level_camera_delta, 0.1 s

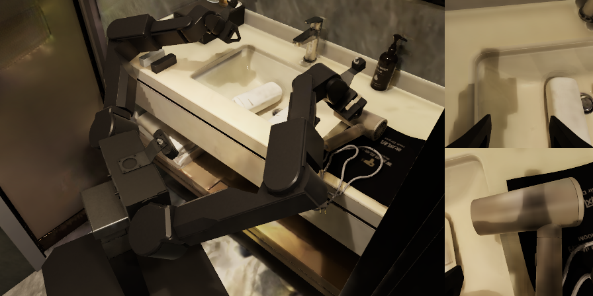R 339 634 790, 56 75 35, 53 0 -85, 99. L 41 642 1191, 60 64 47, 62 0 -79, 46. Base. Camera 760, 0 71 70, 100 0 0

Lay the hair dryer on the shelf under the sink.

R500500500500500500501 L500500500500500500501 B503504488
